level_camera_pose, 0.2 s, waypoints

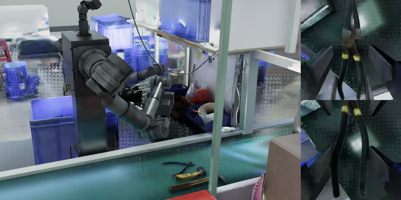R 44 811 1859, 9 93 36, 98 -1 -22, 48. L 58 810 1918, -1 100 -1, 98 1 -22, 50. Camera 871, 0 34 94, 100 0 0
R511703715509593536598499478048 L515702730499600499598501478050

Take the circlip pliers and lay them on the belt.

R511703715509593536598499478005 L515699730499600499598501478050
